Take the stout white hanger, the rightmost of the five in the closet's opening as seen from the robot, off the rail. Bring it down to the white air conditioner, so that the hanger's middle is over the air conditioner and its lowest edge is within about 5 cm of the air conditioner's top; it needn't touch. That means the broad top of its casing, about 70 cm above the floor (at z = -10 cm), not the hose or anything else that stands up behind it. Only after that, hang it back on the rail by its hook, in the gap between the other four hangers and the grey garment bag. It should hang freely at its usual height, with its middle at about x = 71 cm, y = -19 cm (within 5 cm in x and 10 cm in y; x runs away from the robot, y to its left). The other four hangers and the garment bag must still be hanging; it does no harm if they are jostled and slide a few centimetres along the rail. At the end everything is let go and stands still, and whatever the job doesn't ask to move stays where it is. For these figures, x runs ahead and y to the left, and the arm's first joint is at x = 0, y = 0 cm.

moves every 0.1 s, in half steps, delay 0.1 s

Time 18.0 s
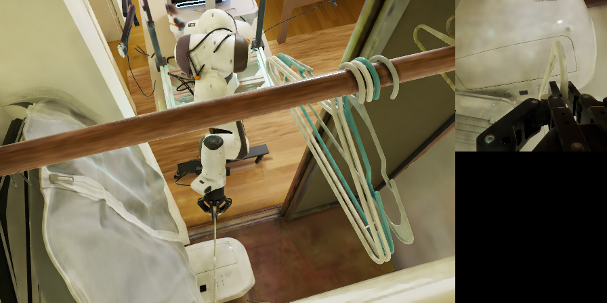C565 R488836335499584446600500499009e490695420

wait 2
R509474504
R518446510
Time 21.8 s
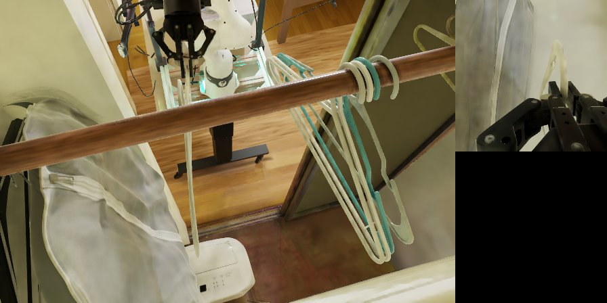C565 R478645365505560421600499506009e486670517

R513374448496488501491
R516378446496488501491
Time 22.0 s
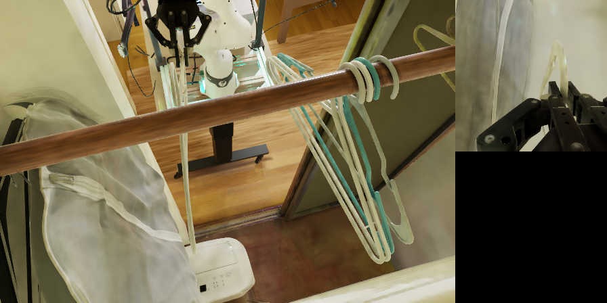C565 R477636364506559420600499507009e486668512

R517388442498488502491
R520398437498486502491
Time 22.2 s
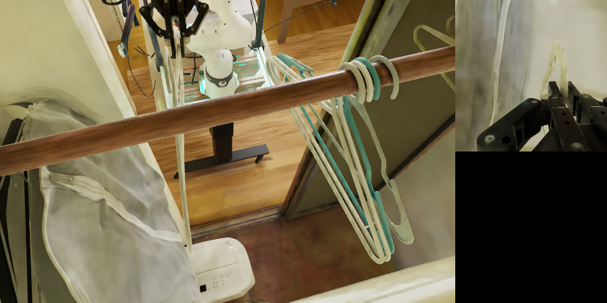C565 R476629363506558419600499507009e485667508

R523416425500486502491
R527432414500486502491
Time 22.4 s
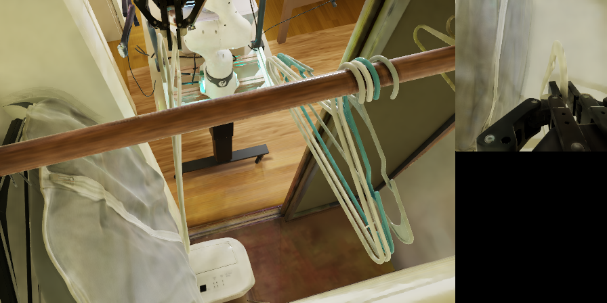C565 R475623361508558419600498508009e485665502

R531448404502486502491
R534460401501486504491
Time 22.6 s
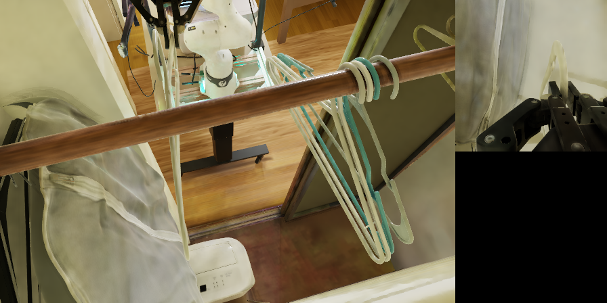C565 R475620357509558419600498509009e486664496

R535470416501488504491
R535478424503490505491
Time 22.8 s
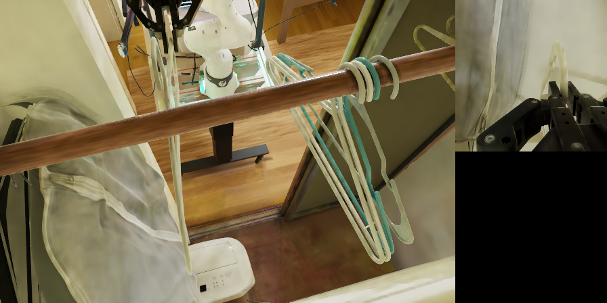C565 R475618352509559420600498509009e486663490

R537484432505490505491
R536486436505490505491
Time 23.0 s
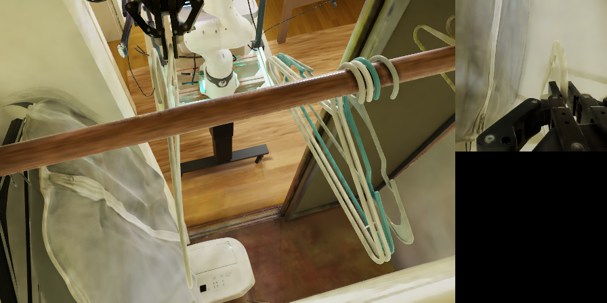C565 R476618350509560421600498509009e487663485

R534488446503490505491
R533494452505488503491
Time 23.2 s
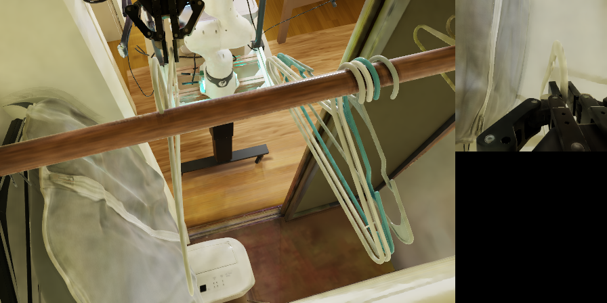C565 R476618347508561421600498509009e487663481

R534502458507488504491
R533504462509488504491
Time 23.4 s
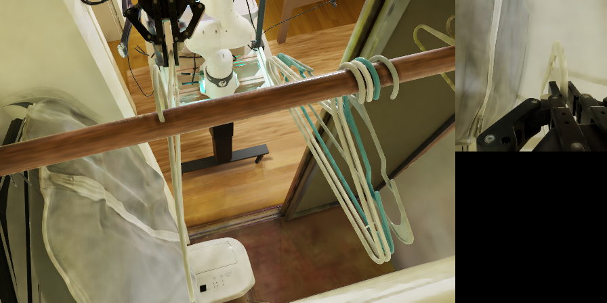C565 R476618347509563422600498509009e487663478

R532512466511490506491
R531518470511490506491
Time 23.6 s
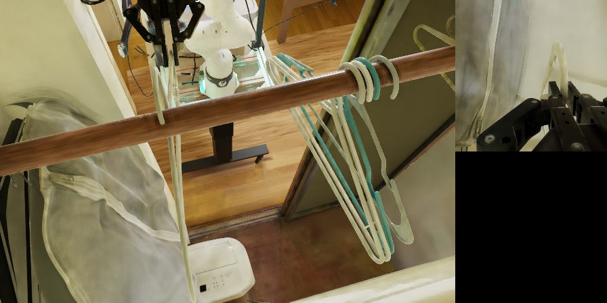C565 R476618346509564424600498509009e487664475

R531522470511490506491
R529520471509490504491
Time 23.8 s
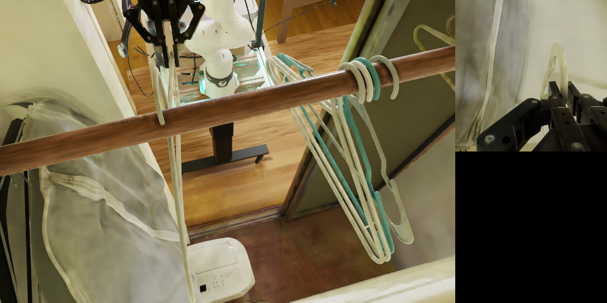C565 R476618346508566425600498509009e487664474

R528516473507490504491
R528512475505490503491
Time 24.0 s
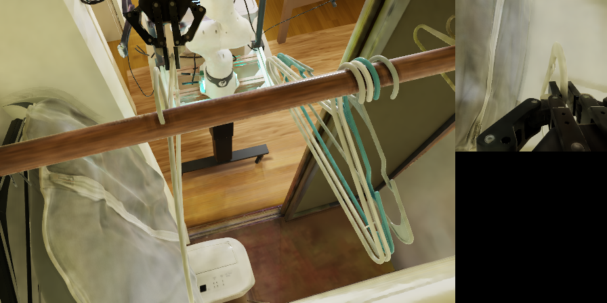C565 R476619346508567426600499509009e488664472

R528512475503488503491
R528512475503488503491
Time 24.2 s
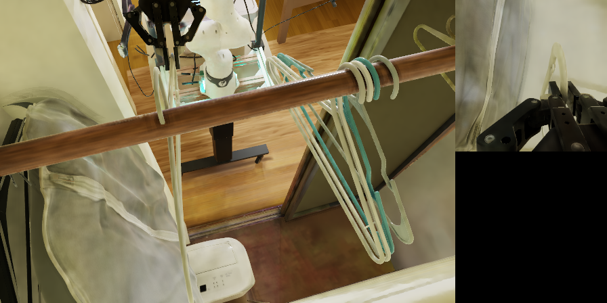C565 R476619346508567426600499509009e488664472

R528512475503488503491
R524510476503490503491
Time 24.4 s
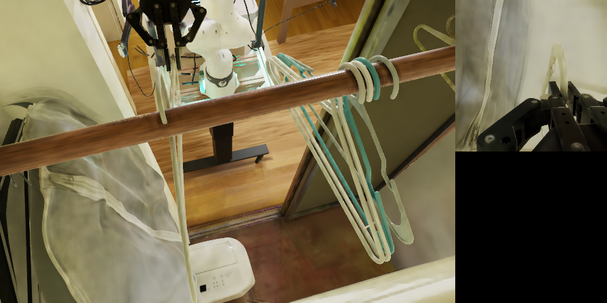C565 R478620345510567427599498512009e488664471

R516504481502494502491
R509496488
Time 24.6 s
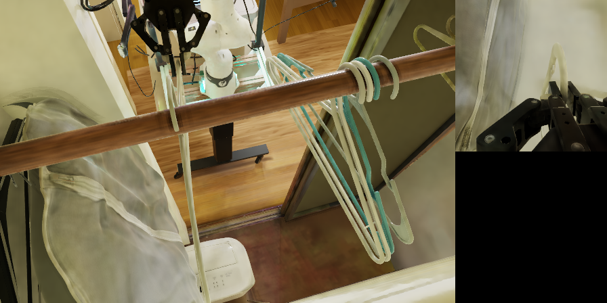C565 R480622343511569429599499514009e488665468

R501488496
R497486503
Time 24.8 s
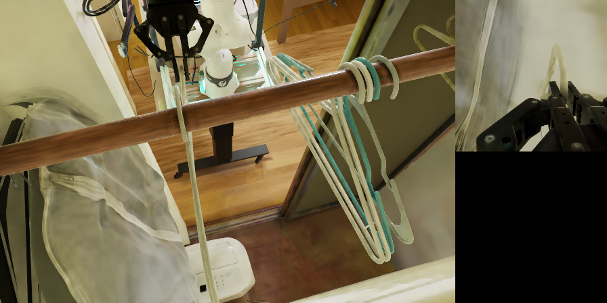C565 R480622342511569428599500515009e488665467

R496490507
R497496505
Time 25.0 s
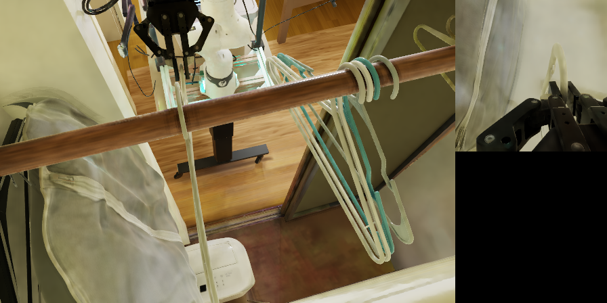C565 R480620342511568428599500514009e488665467

hold
hold
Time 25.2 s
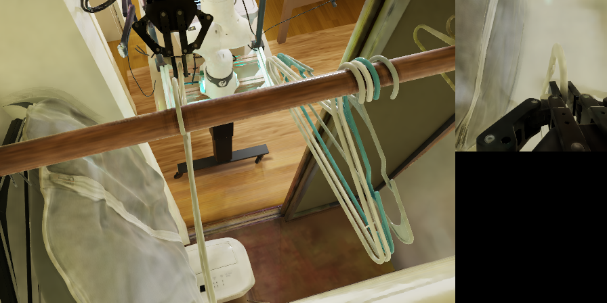C565 R480620343510568427599500514009e488665467

hold
hold
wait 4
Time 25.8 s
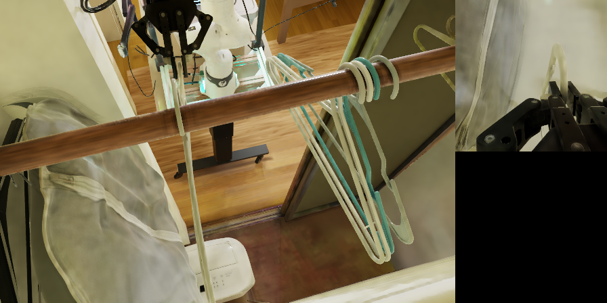C565 R480620343510568428599500514009e488665467

hold
hold
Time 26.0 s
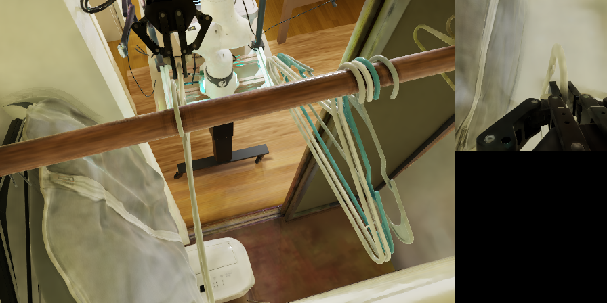C565 R479621343511568428599499514009e488665467

R504498499
R503496497
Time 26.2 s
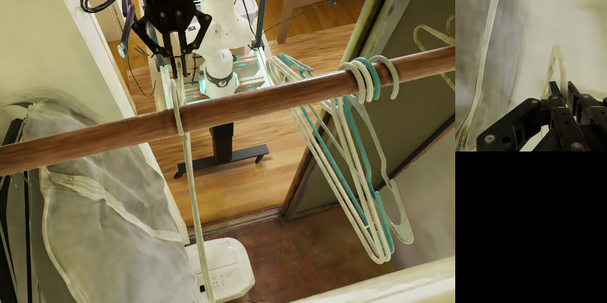C565 R480621343511569428599499514009e488665468

R501496496
R501496496
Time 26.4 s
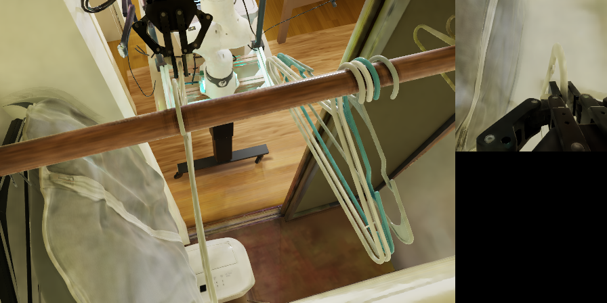C565 R480621343511568428599499514009e488665468

R501498496
R501498496
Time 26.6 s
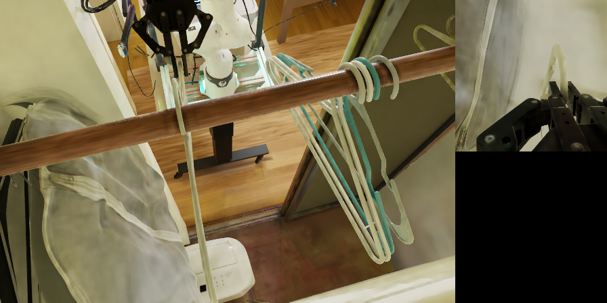C565 R480620343511568428599499514009e488665468

hold
hold
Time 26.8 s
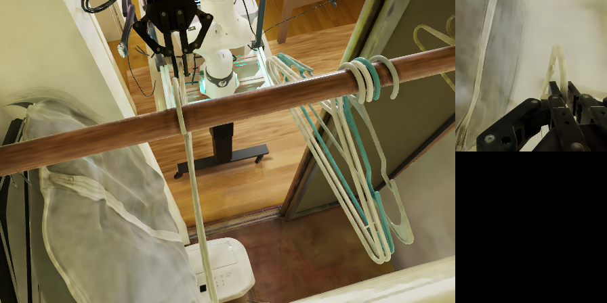C565 R480621343511568428599499514009e488665467

hold
R499504496502502500491
R499508494506502501491
R500512492508502502491
R500516492510502502491
R497512495508502502491
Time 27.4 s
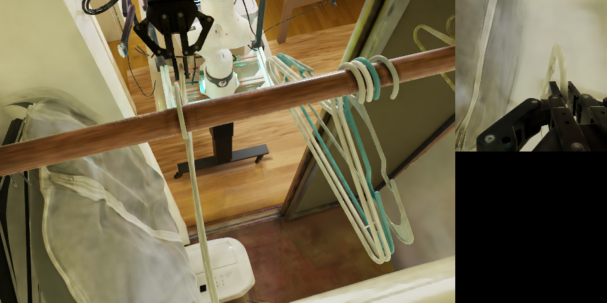C565 R481622342511569429599499515009e488665467

R496506499506502501491
R493502503
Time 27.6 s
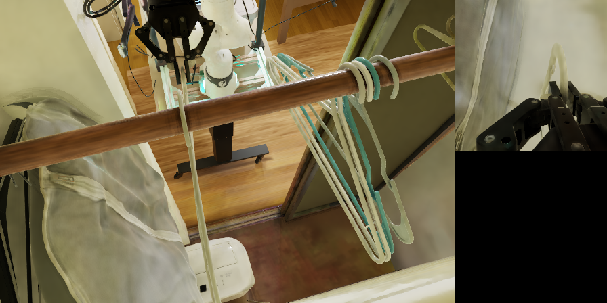C565 R481623341511570429599500515009e488665466

R493500505
R493500505
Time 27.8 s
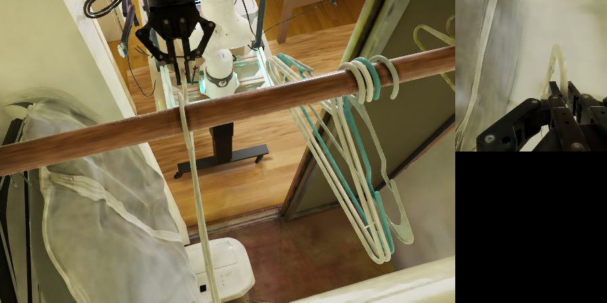C565 R481623342511570430599500515009e488665465

R495496503
R498496502
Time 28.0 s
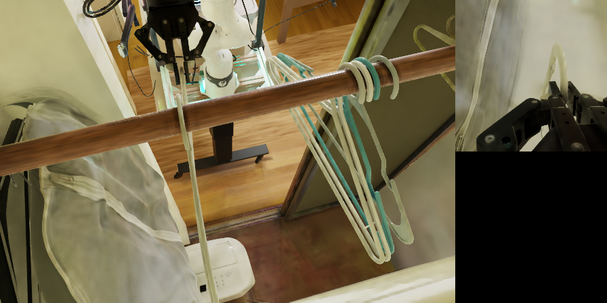C565 R480623342511571430599499514009e488666464

hold
hold
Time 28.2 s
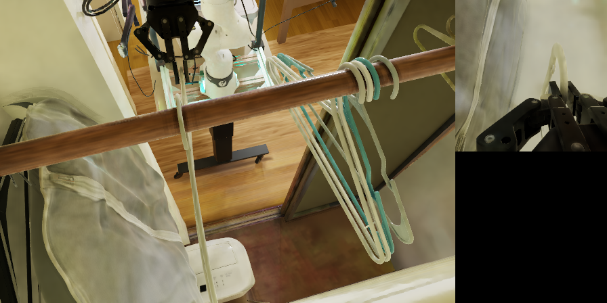C565 R480623342510571430599500514009e488666463

hold
hold
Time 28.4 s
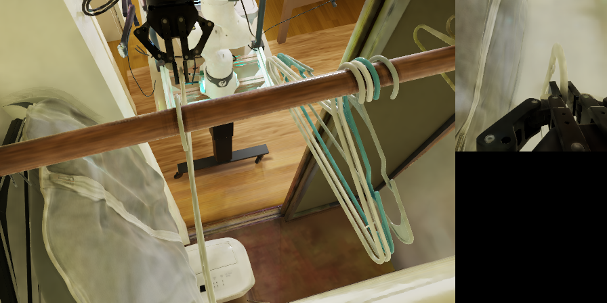C565 R480623342510571430599500514009e488666463

hold
hold
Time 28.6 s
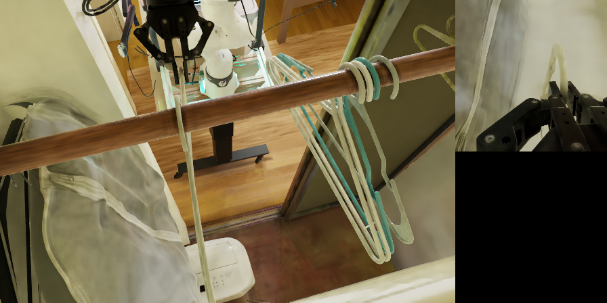C565 R480623342510571430599500514009e488666462

R500500502500500500540
R500500502500500500540
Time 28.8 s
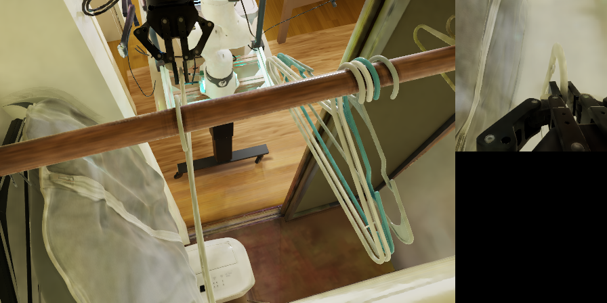C565 R480623342510571430599500514011e488666462

R499500506500500500540
R500500510500500500540
